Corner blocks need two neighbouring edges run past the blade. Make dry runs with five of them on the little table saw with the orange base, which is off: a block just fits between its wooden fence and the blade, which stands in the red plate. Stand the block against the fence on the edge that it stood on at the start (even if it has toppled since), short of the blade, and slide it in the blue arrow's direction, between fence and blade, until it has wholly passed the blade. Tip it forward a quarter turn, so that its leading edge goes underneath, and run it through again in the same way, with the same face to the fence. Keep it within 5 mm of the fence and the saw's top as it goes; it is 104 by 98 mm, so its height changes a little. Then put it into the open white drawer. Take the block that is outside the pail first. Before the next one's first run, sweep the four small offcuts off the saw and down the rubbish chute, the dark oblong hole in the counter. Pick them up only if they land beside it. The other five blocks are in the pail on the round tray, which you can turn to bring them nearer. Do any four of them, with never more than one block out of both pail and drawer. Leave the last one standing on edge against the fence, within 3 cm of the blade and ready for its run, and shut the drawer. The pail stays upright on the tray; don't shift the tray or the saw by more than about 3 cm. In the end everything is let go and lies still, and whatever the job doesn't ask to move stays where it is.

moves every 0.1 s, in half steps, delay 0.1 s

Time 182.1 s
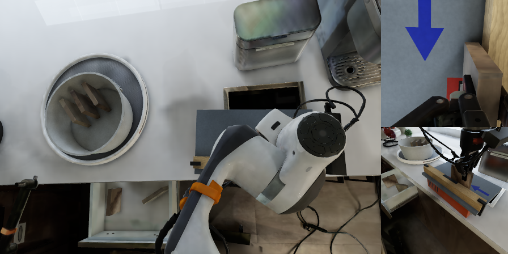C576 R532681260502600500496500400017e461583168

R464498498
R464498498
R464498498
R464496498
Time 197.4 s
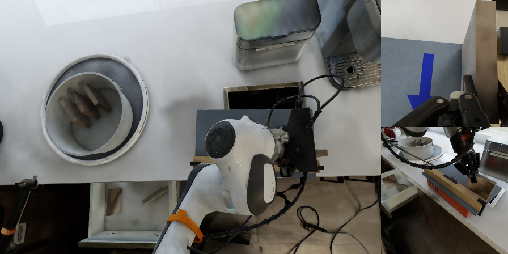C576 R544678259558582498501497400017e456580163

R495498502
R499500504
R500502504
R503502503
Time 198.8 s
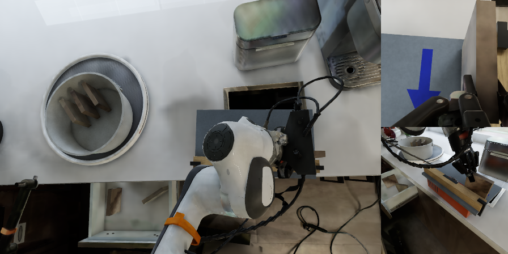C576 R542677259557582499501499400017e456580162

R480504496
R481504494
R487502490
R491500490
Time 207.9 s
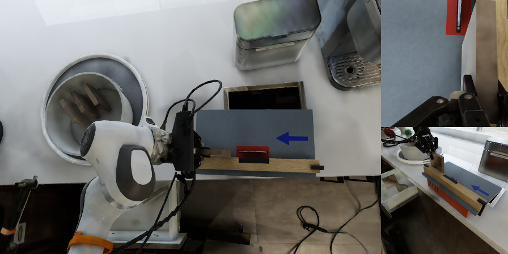C576 R481676261558581498498499400017e445576152

R505500504
R503502503
R503502503
R503504503
R501502503
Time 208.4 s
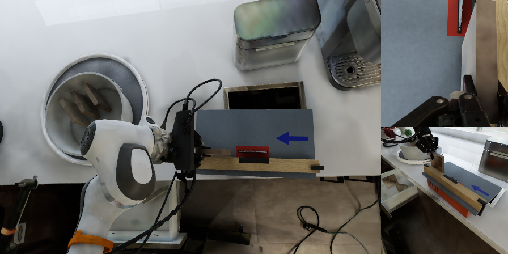C576 R482677261558581498499498400017e445576152

hold
hold
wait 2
R502480501
R503462503
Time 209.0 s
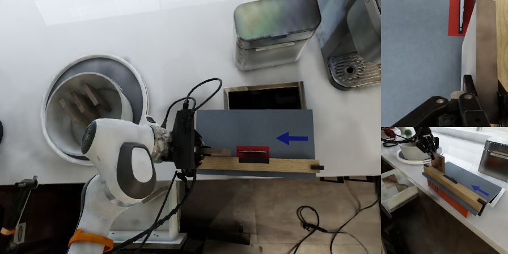C576 R482676262558581498499498400017e445577153

R502434505
R502414505
R490418492
R480428481
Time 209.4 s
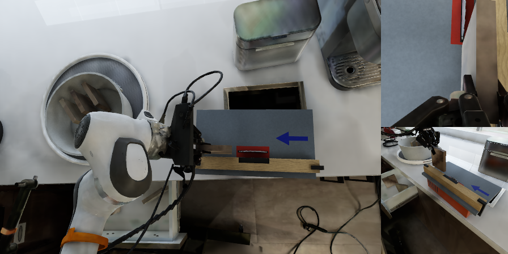C576 R482669263558581497498498400017e445576152

R459454458502498501490
R442474440
R450488443
R447498433502496501490
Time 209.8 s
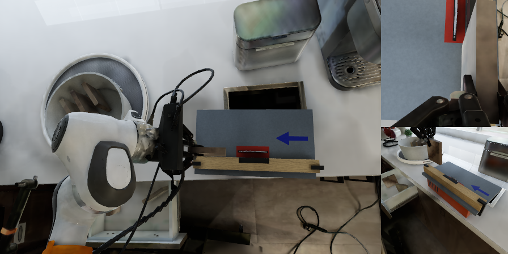C576 R476661259558582497500497400017e444576145

R444502426
R437504416
R449502428
R447500427505502498490
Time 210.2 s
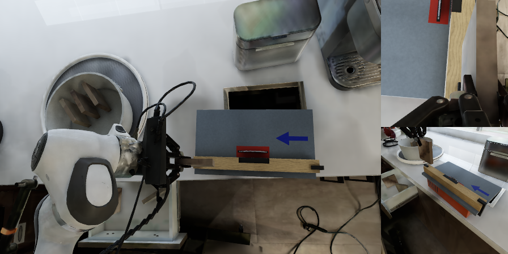C576 R467661251557582497502496400017e444575138

R444502424507502499490
R439504417507502499490
R449504430507502499490
R449506428507502499490
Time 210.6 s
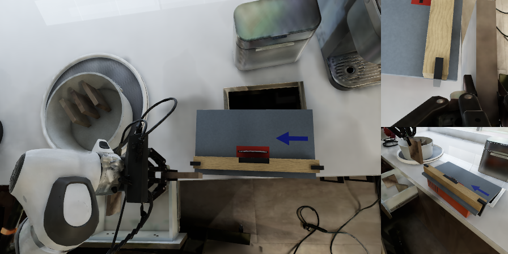C576 R458661243558582498503495400017e444575131

R448510425507502499490
R442514420507502499490
R454512432507502499490
R454518432507502499490
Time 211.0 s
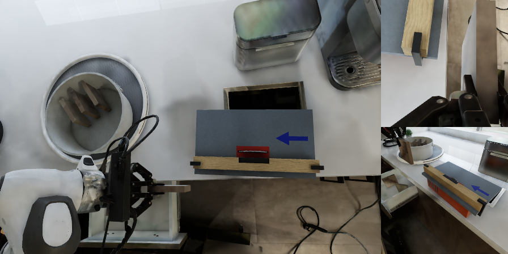C576 R450662235558582498504495400017e444576125

R455526430509504499490
R448532425509504499490
R459528436507504499490
R461534437507502499490
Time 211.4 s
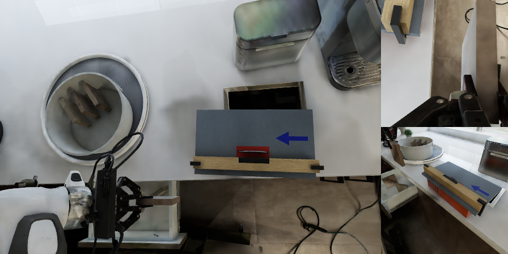C576 R440665225558582498504495400017e444577120

R461540437507504499490
R456550433509504499490
R466542445509504499490
R467546448509502499490
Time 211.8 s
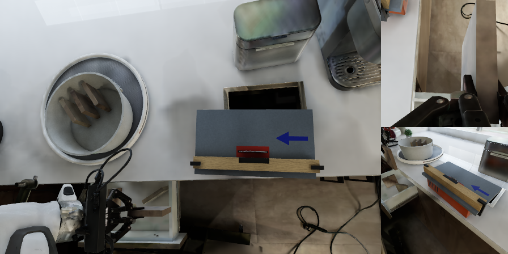C576 R434671218558582498504494400017e445578118

R465552447509502499490
R458560444511502500490
R466552456511502500490
R465556458510502502490
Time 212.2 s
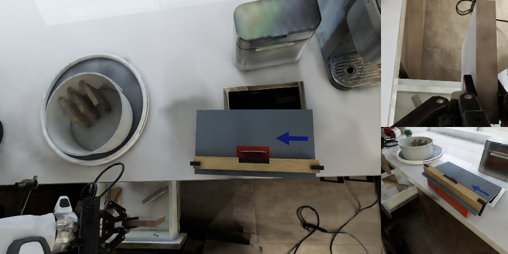C576 R427677211559581498505494400017e445578117

R464564460510502502490
R460572456510502502490
R469562466510502502490
R474570472508502501490
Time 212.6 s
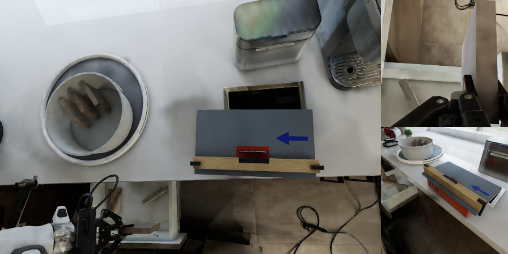C576 R421686203559581499506495400017e444578118

R480580479508502501490
R483582483508504501490
R491594485508504501490
R495600491507504503490
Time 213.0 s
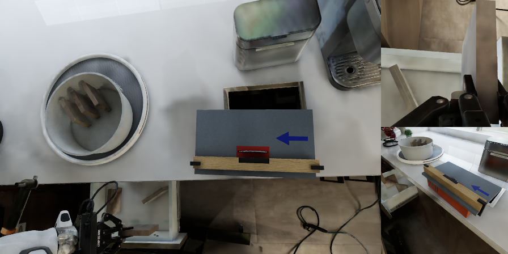C576 R418694201559581500506495400017e442577122

R501594496506504500490
R506596502507502499490
R509598506507502499490
R509584506509502499490
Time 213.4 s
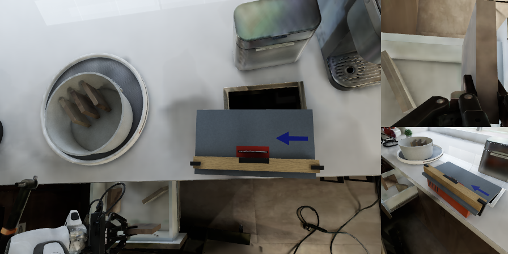C576 R417707199558581499505495400017e438576131

R507588503506502500490
R507592503508502501490
R506578502508502501490
R506584500506502500490
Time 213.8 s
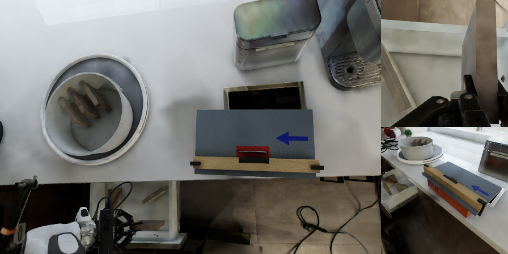C576 R417719200558581500505496400017e434576142

R504582500506502500490
R502578501506502500490
R500572500506502500490
R497562501506502502490
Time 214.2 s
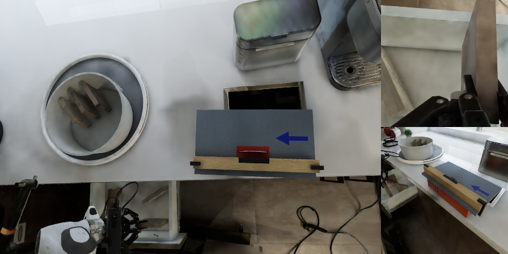C576 R418729200559581500506496400017e430578154

R499552504506502502490
R500542504506502502490
R502536505506502502490
R502532505506502502490
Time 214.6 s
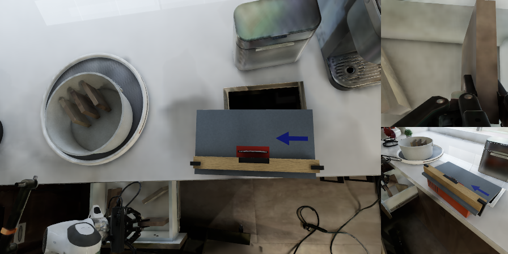C576 R417736199559581500506496400017e428581163

R503530503506502502490
R503530503506502502490
R503530503506502502490
R503524503507502503490
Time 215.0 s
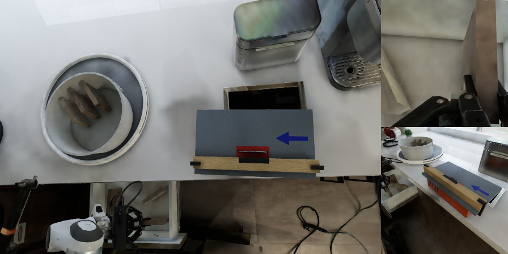C576 R417739200559581500506495400017e427582167

R502518501507502503490
R502514501507502503490
R504510501506502502490
R504508501506502502490
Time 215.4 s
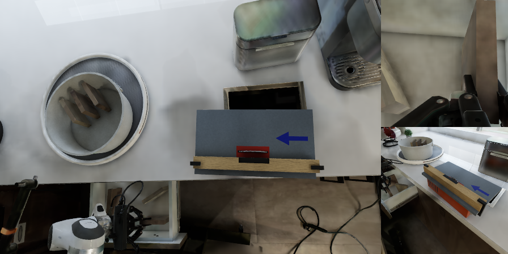C576 R417741200559581499505496400017e427583170

R504508501506502502490
R504506500
R503504497
R502502494
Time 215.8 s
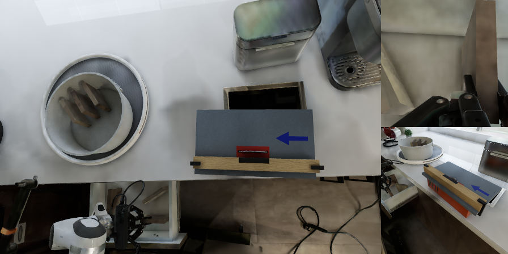C576 R417742201558581500504498400017e427584170

R502500494
R502498494
R501498496
R502496501
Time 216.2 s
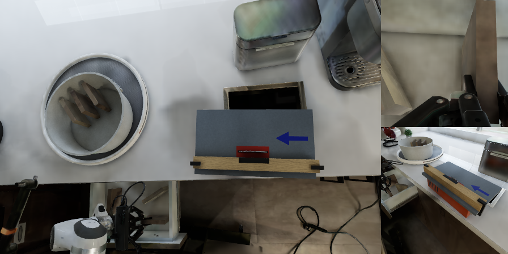C576 R417742200558581501504498400017e426584170

R501496503
R501496503
R501496503
R501496503
R501498503
R499502502
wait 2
R501504498500500500514
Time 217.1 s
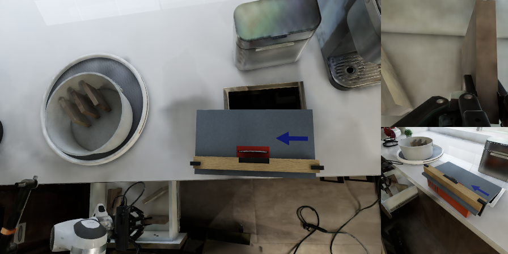C576 R418742200558581501504498400017e426584170

R501504498500500500511
R501504498500500500511
hold
hold
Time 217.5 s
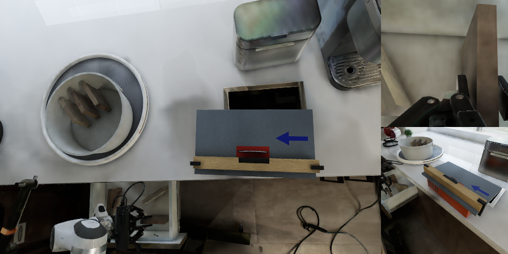C576 R418742200558581501505498400028e427584170

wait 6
R498484499
R500464500
R500434500
R500406500500500500500
R503370499502504501500
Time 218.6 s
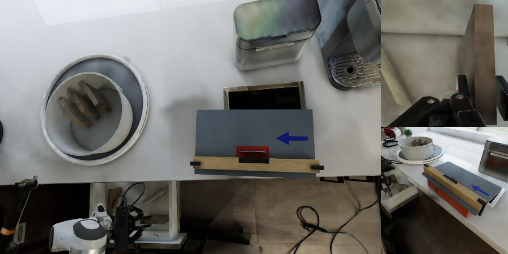C576 R417739200557582500502498400028e428582164

R508346497504506501500
R509336506504510506500
R506338511505512509500
R496348531504518510500
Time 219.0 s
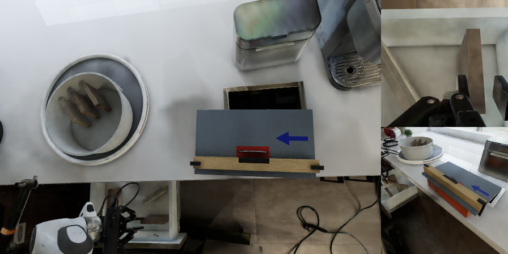C576 R415719203554584498495501400028e433577146

R486358546501524513500
R470372570498530516500
R459384587494534519500
R452394597491536522500
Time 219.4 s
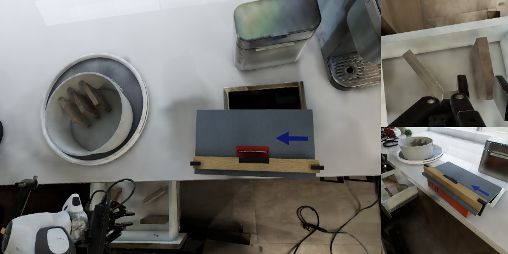C576 R413702211548587497483506402028e438575134

R448402602489536522500
R449420596490532520500
R448436587489526517500
R449450579490524515500
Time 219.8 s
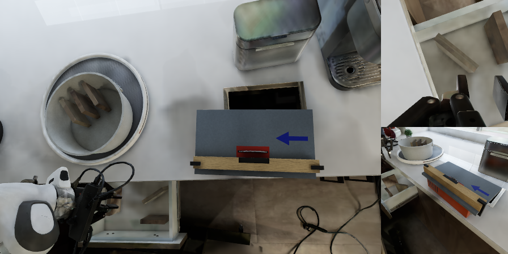C576 R407688226537592491465505406028e438575139

R459466553489518511500
R459470553489520511500
R457470558491522511500
R453464569493524512500
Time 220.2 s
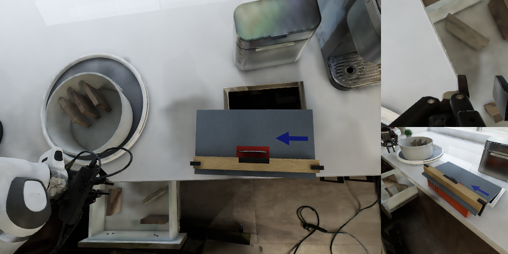C576 R402683237531594488457503410028e436576147

R462470556492518510500
R459474559494518510500
R457478565494520510500
R450476575496522511500
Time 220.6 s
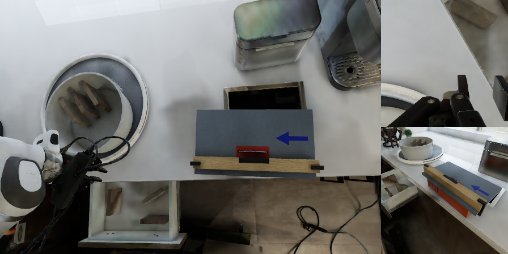C576 R396679248525596488447503415028e435578156

R460482557494516510500
R458486561494516510500
R456488566494518510500
R450486577496520511500
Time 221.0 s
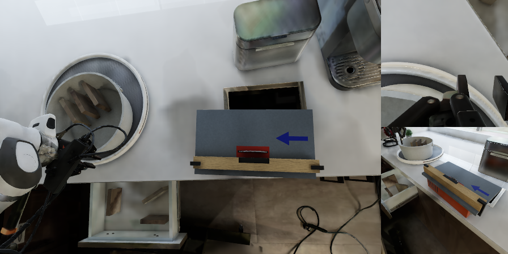C576 R392677257521597488441503419028e433580163

R459488559494516509500
R458492563494514509500
R455494568496516509500
R449494579498518510500
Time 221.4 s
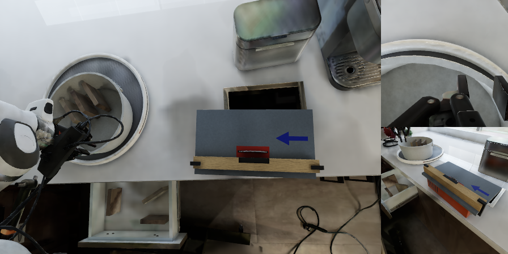C576 R387677267516598490435503424028e432583171

R458494561496514509500
R458498563497512507504
R455498568497514507500
R451498579499516508500
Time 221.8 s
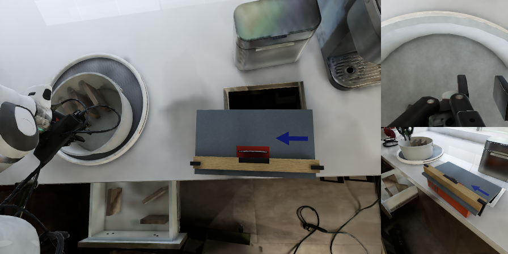C576 R382677278512599492429503429031e430588179

R460496562497512507500
R460498566498512506500
R460498568498512506500
R461496570500514506500
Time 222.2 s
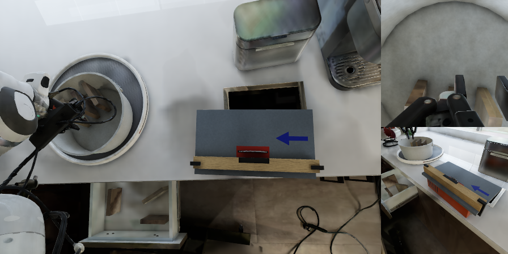C576 R376677289508600494424502435032e427595188

R465498566498512506500
R471500555499510504500
R475498546497508503500
R481498537497506503500
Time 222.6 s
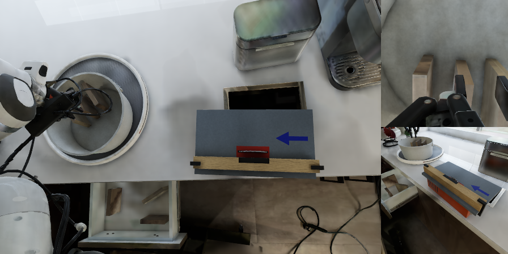C576 R372678298505600496420502440032e424601194

R484496530497506503500
R488496525
R489494522
R490494520496502500500
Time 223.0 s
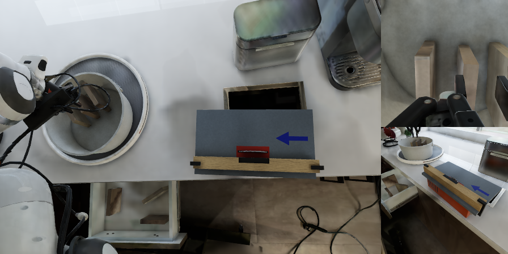C576 R370678302504600497419501442032e422605197

R492496520497504501500
R493496517
R496496509
R500496504
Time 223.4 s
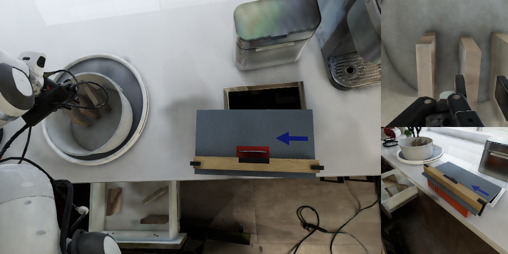C576 R368678305503600498418501443032e421608199

R503496499
R503496497
R503496499
hold
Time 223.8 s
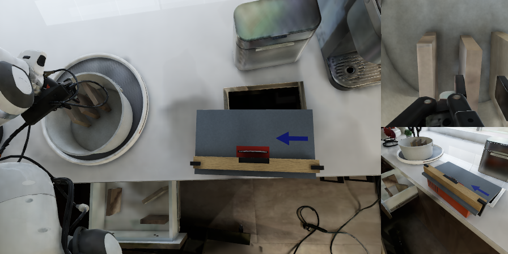C576 R369678305503600497417501444032e421609200

hold
hold
hold
hold
